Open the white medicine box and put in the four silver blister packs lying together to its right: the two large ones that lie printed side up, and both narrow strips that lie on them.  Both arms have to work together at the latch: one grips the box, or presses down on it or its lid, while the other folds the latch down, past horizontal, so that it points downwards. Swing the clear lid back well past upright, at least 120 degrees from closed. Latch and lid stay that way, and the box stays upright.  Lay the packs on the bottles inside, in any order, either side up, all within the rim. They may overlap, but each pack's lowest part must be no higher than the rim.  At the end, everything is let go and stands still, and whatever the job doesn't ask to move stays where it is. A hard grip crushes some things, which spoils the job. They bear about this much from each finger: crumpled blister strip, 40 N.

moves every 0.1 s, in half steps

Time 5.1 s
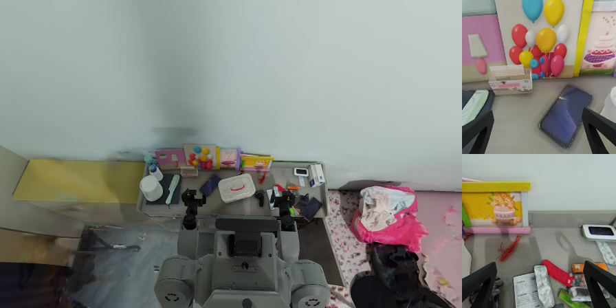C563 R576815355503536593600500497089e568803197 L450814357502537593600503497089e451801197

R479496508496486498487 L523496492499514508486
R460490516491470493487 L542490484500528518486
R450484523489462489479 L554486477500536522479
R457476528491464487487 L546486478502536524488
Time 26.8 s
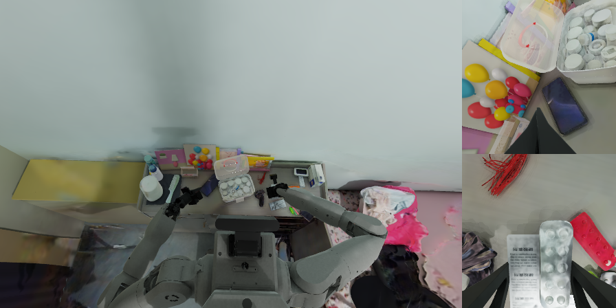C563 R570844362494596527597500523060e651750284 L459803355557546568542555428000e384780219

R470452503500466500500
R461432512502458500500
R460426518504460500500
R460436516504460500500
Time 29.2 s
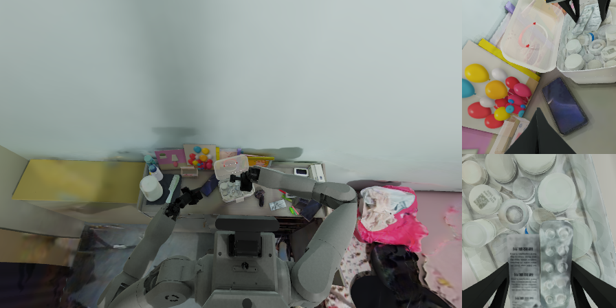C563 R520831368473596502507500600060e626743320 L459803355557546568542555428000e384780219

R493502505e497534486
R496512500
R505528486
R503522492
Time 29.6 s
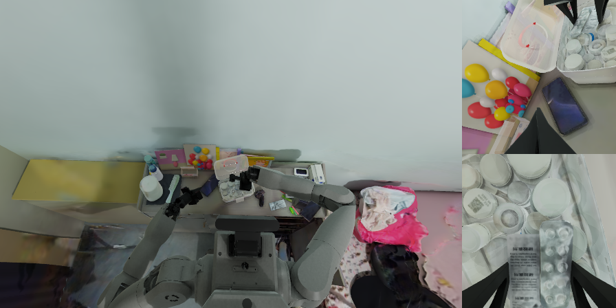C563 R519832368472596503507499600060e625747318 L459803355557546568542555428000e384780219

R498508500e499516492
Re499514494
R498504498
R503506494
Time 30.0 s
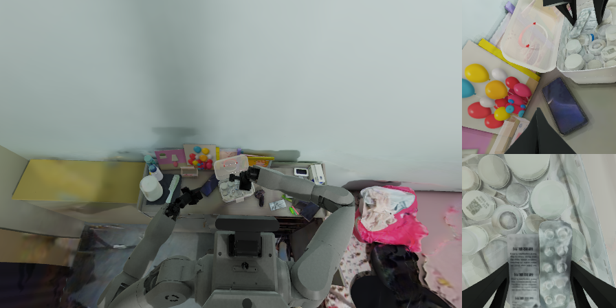C563 R519832369472596503507499600060e625749317 L459803355557546568542555428000e384780219

R500502496
hold
hold
R500500502500500500515
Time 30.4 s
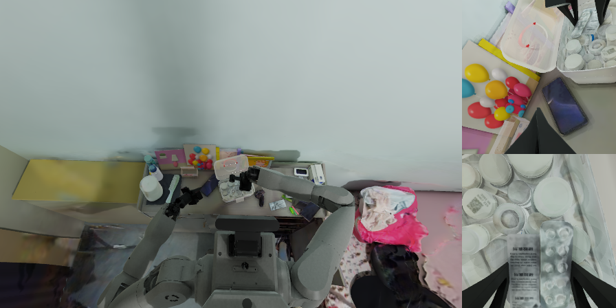C563 R519833368472596502507500600062e625749317 L459803355557546568542555428000e384780219

R500500500500500500515
R500498500500500500510
hold
R500492502e503510492
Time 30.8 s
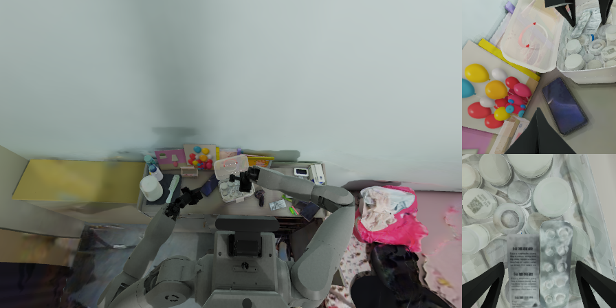C563 R519832368472596502507500600073e625749317 L459803355557546568542555428000e384780219

R500486500e505508492
R506460497
R511436489
R539446488500496500500
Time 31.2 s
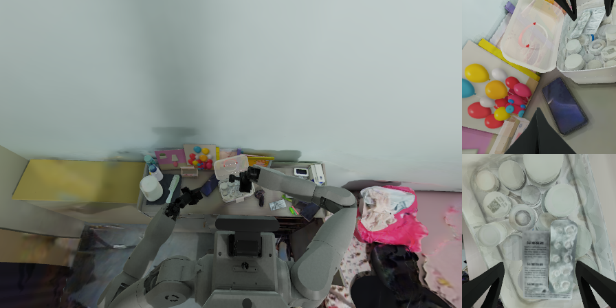C563 R519825366472596501506501600073e628748316 L459803355557546568542555428000e384780219

R565466490504494500500
R578490479502494500500
R583506472500496500500e561490445
R579504469498494500500e556496441
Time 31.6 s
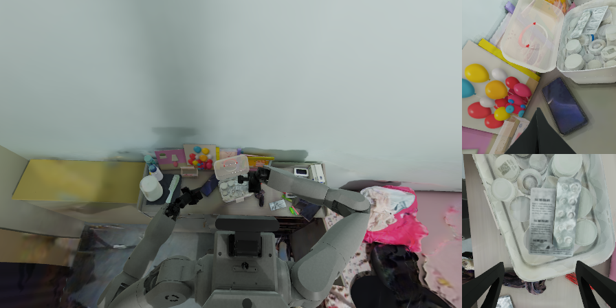C563 R533822363472596501501499600073e638742309 L459803355557546568542555428000e384780219

R573504467498494500500
R575508469500494500496
R575508471500494500500
R577506471500494500500e546496436
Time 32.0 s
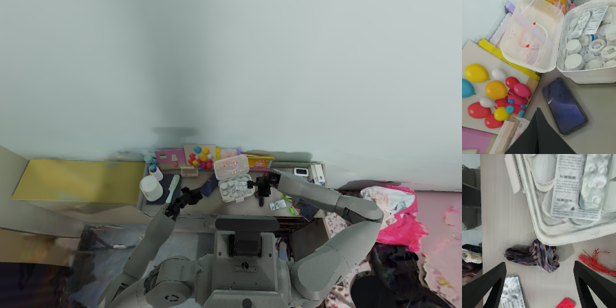C563 R544824357472596499497500600069e646740300 L459803355557546568542555428000e384780219

R575512473500494500500e542504434
R573524469500494500500
R575540455496494500500
R570536462498494500500
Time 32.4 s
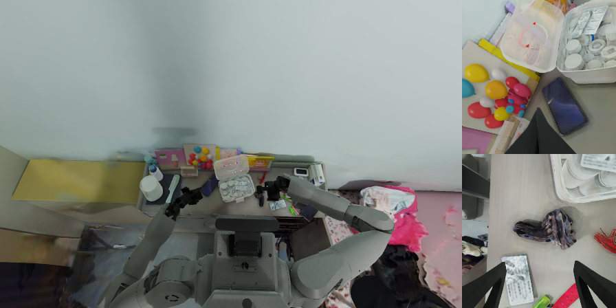C563 R558827352472596498492499600069e653740289 L459803355557546568542555428000e384780219

R569532474500494500500e527502444
R567532476e523506444
R565542468498494500500
R568550458494494497500
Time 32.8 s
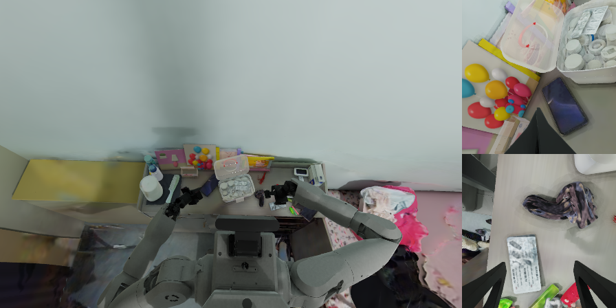C563 R570834346472596497486499599069e658740280 L459803355557546568542555428000e384780219

R557540471496496500500
R541522486500498500500
R527524494e504510478
R514526497e499516486
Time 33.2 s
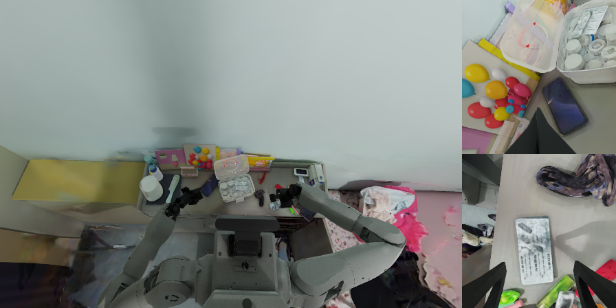C563 R577838344472596496484499599069e660739275 L459803355557546568542555428000e384780219

R507532489
R504526480
R499516494
R496512502
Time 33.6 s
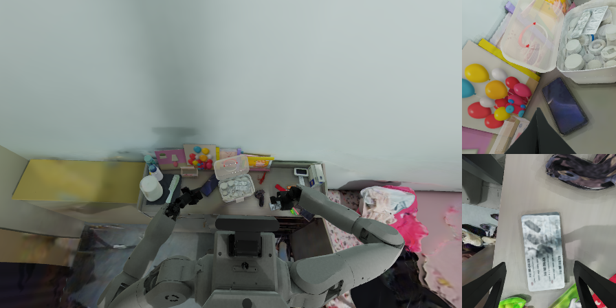C563 R579844342473596495485501599069e659742274 L459803355557546568542555428000e384780219

R498514504
R498514502
R498516502
R498514498
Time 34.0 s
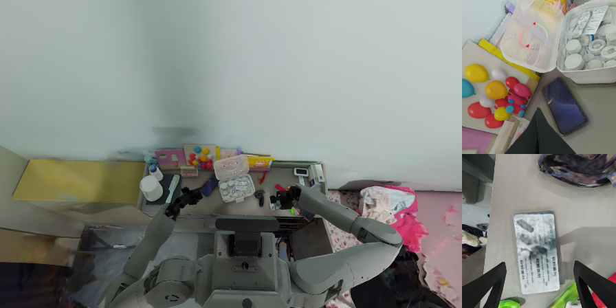C563 R579845343473596496485500599069e659743275 L459803355557546568542555428000e384780219

R496508498
R498504498
hold
hold
R498506500500494502500
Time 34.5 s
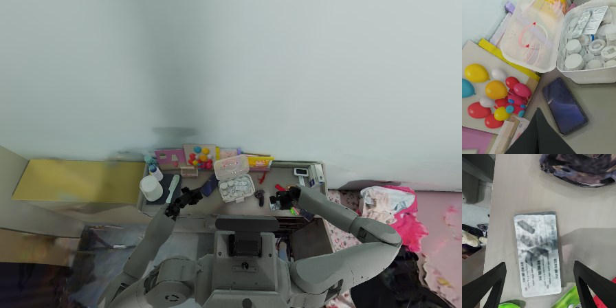C563 R579846343472596496484500599069e658743275 L459803355557546568542555428000e384780219

R498512498500490502500
R500512498500492500500
R498512498500494500500
R498512500500494500500
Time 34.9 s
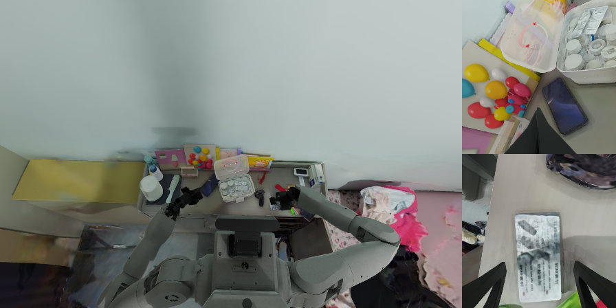C563 R579849343472596495480499598069e658744276 L459803355557546568542555428000e384780219

R500512500500494500500
R498512498
R498514498e494516495
R498514498e497516494
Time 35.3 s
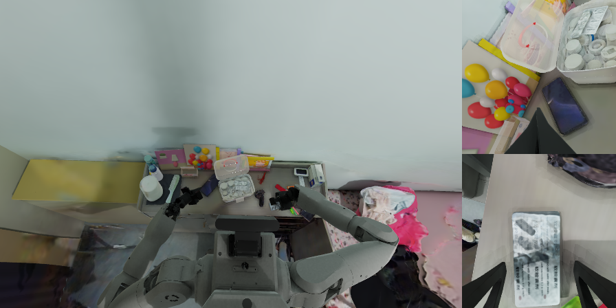C563 R579851344473596495478499597069e657745276 L459803355557546568542555428000e384780219

R499516492
R499514490
R500510498
R498510500
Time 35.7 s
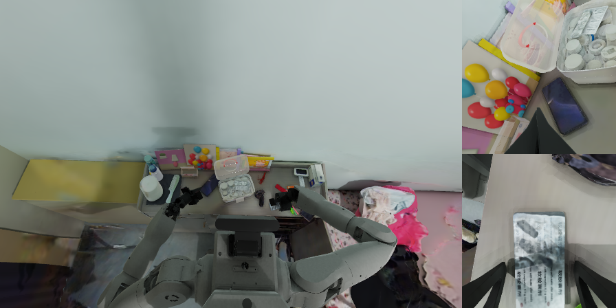C563 R579853343473596494478500597069e656747276 L459803355557546568542555428000e384780219

R498510500
R498510500
R500500500
hold
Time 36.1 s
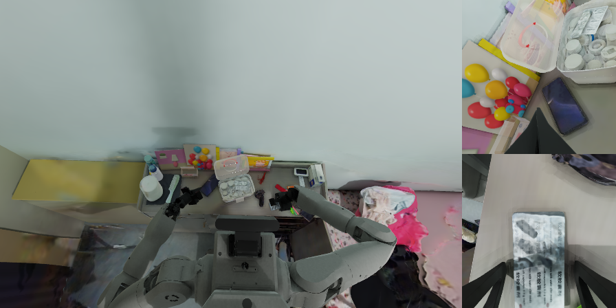C563 R579853343473596493477500597069e656747276 L459803355557546568542555428000e384780219

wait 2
R500502500500500500495
R502502500500500500495
R500502502500500500492
R500500504502500500492
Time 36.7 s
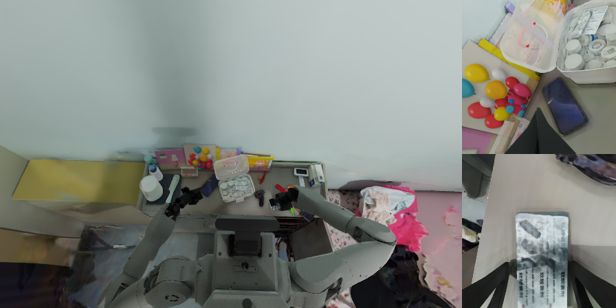C563 R579853342473596492477501597061e656747276 L459803355557546568542555428000e384780219

R500500504502500500492
R499500508504502500492
R499494508504502500492
R497486508502500500492
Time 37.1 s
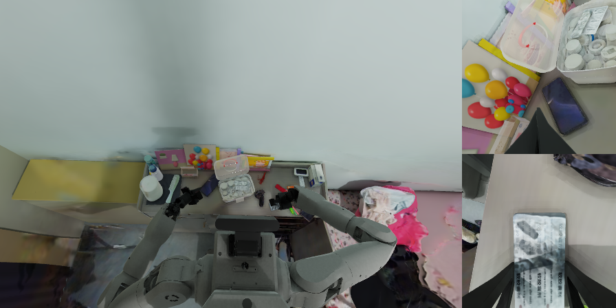C563 R579853342472596494477500597049e657747276 L459803355557546568542555428000e384780219

R500472504500500500492
R502462502500500500492
R504452502500500500495
R508450505500502498495
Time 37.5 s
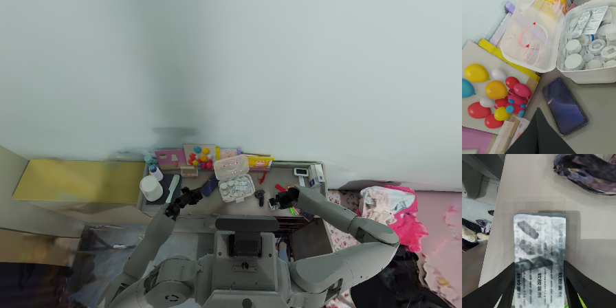C563 R579847342473596494476500597047e658745275 L459803355557546568542555428000e384780219

R506468503500502500506
R502486500
R502496498
R502496498
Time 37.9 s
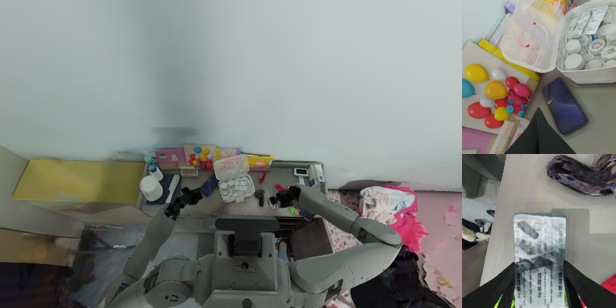C563 R578844343472596495477499597048e659743274 L459803355557546568542555428000e384780219

hold
hold
hold
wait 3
R469474509
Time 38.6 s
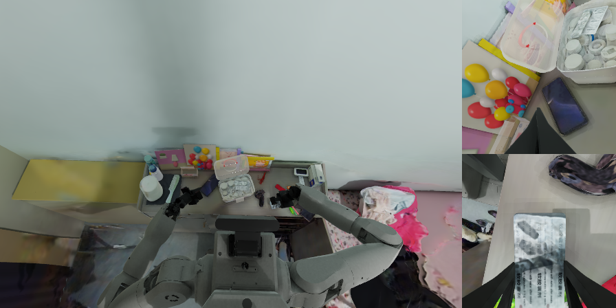C563 R579844343472596494477499597048e659743274 L459803355557546568542555428000e384780219

R438448516
R415430524
R401426531504498502500
R411442524
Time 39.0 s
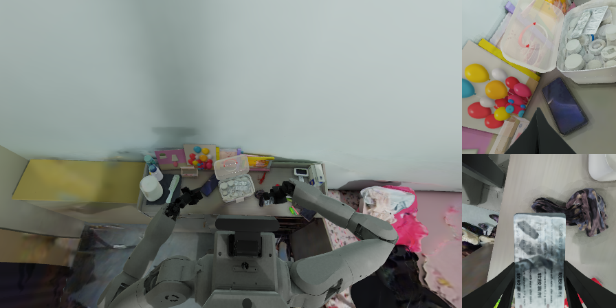C563 R566832346473596494479500598048e656744281 L459803355557546568542555428000e384780219

R422454519
R434464516502500500500
R432472518e469528535
R424480519500500502500e462534541
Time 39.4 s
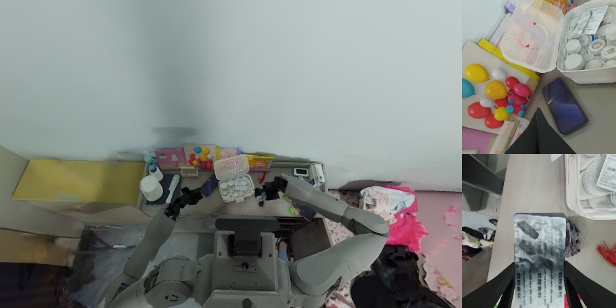C563 R553824350473596495480500598048e650747288 L459803355557546568542555428000e384780219

R424486517
R423500507
R424500515500500500500
R426500519
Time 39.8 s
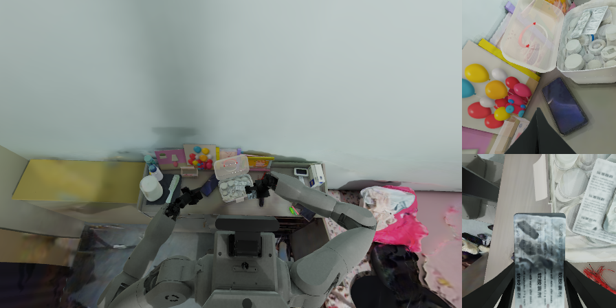C563 R539824352472596494480501598048e642753296 L459803355557546568542555428000e384780219

R420498519
R420500521502500500500
R426500519
R422500517
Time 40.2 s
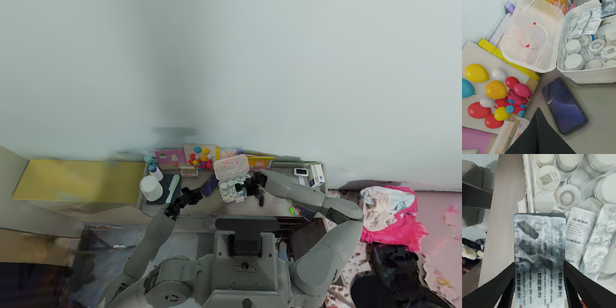C563 R527824355472596494480501598048e634757304 L459803355557546568542555428000e384780219

R422500519502500500500
R426500521
R426498519
R432500518502502500500e443526527
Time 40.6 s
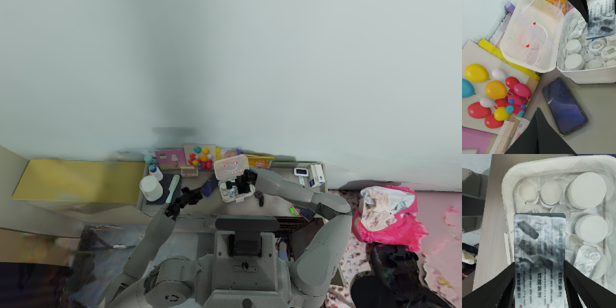C563 R513824359472596494481500598048e623761311 L459803355557546568542555428000e384780219

R440500515e448524521
R449500509
R470504501
R484514503
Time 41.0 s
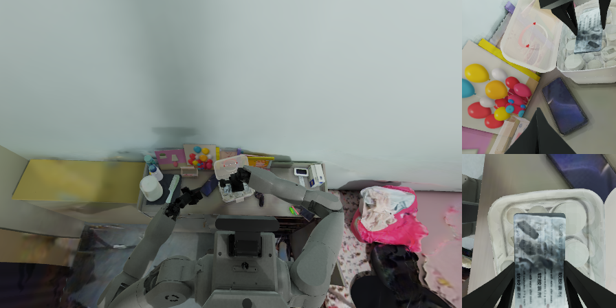C563 R505824361472596495482500598048e616763315 L459803355557546568542555428000e384780219

R490520501
R494526501
R490522497
R488516499
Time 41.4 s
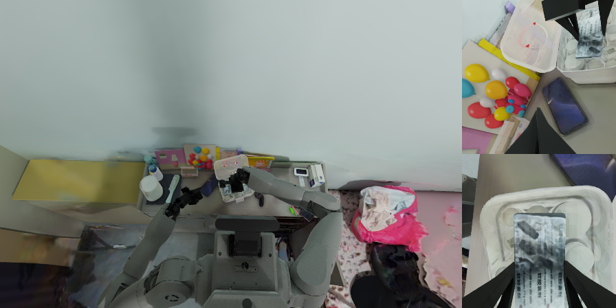C563 R505828361472596495482500598048e615765314 L459803355557546568542555428000e384780219

R490516501
R494516501
R494516499
R496510500
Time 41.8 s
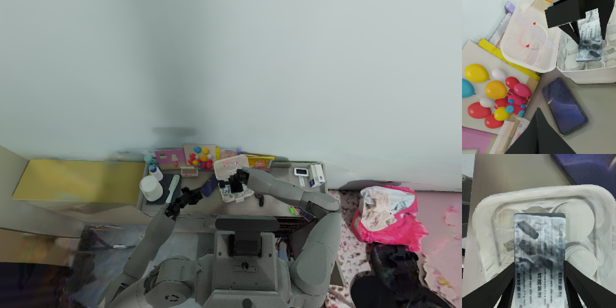C563 R504830361472596495482500598048e614766314 L459803355557546568542555428000e384780219

R494504499
R494500499
R494500499
R494500499
R496500500
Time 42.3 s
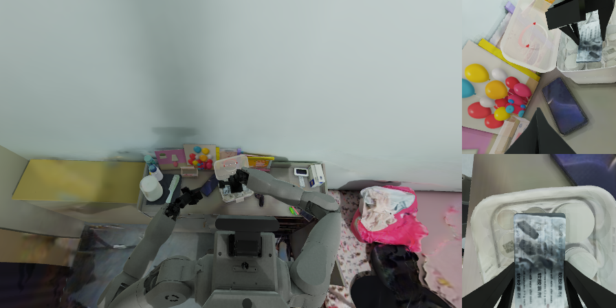C563 R504831361472596495482500598048e614766314 L459803355557546568542555428000e384780219

hold
hold
hold
R500500500500500500514
R500500500500500500514
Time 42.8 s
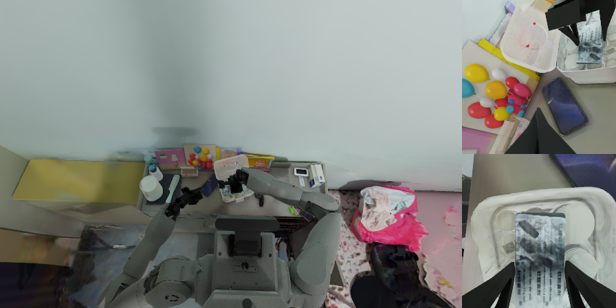C563 R504831361472596495482500598055e614766314 L459803355557546568542555428000e384780219

R500500500500500500510
hold
R500492500
R500484500
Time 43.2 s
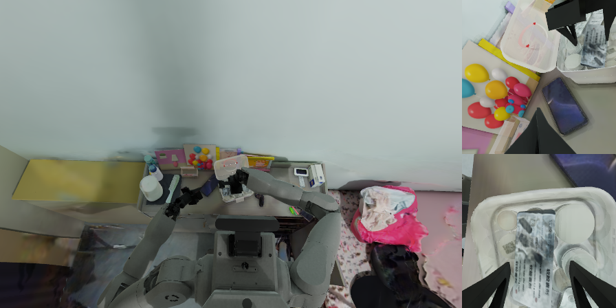C563 R504831361472596495482500598061e614766314 L459803355557546568542555428000e384780219

R510456503
R520430504500504500500
R545430514502512500500
R566450524502518498500
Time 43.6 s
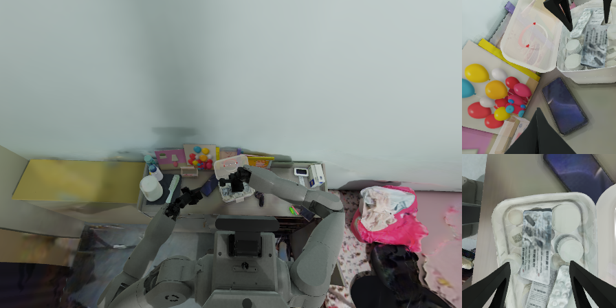C563 R507819362471596498485498599061e618762314 L459803355557546568542555428000e384780219

R569476512498516498500
R546494502498510498500
R534492499498508500500
R530488501498508500500
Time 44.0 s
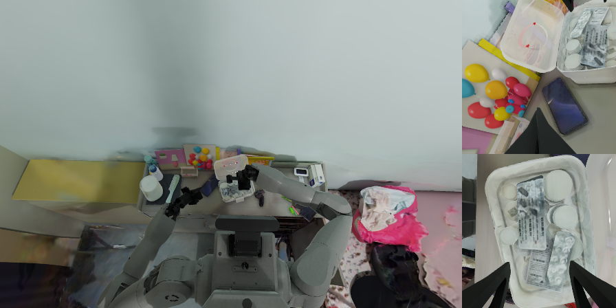C563 R515817364472596499491499600061e624760311 L459803355557546568542555428000e384780219

R530484503498508500500
R532490505498508498500
R526492504500508500500
R522492504500506500500
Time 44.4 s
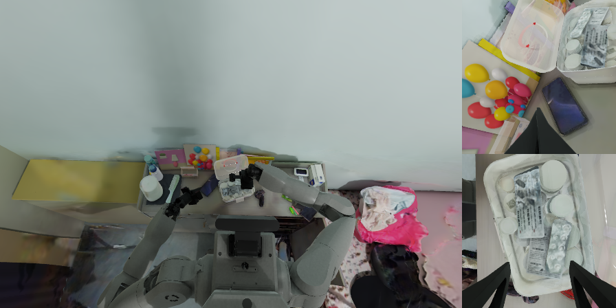C563 R519815365472596500495498600061e627759309 L459803355557546568542555428000e384780219

R520492500498506500500
R520494502498506500500
R518494502
R516494499
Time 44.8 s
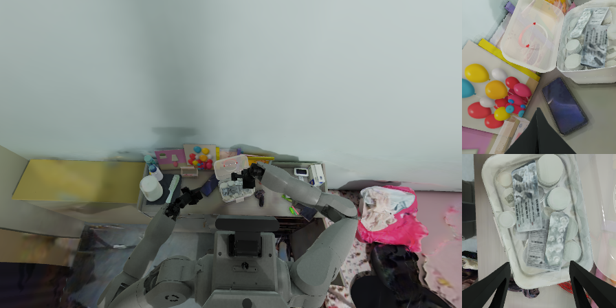C563 R522814365472596501498498600061e629758308 L459803355557546568542555428000e384780219

R510496499
R506498499
R504498500
R504496500
R504496500
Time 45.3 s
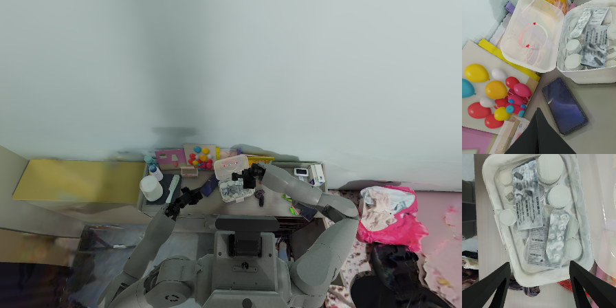C563 R523814365472596501498499600061e629758308 L459803355557546568542555428000e384780219

hold
hold
hold
hold
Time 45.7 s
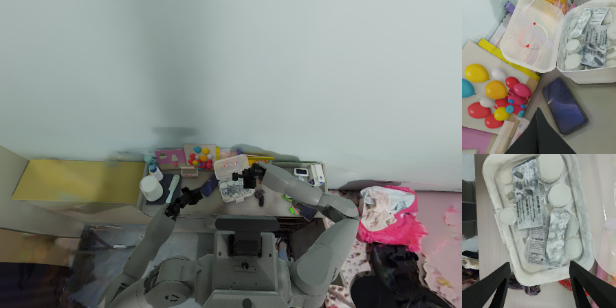C563 R523813365472596500498499600061e630758308 L459803355557546568542555428000e384780219

hold
hold
hold
hold
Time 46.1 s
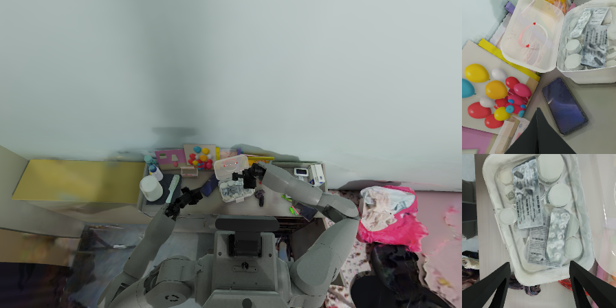C563 R523813365472596500498499600061e630758308 L459803355557546568542555428000e384780219

hold
hold
hold
hold
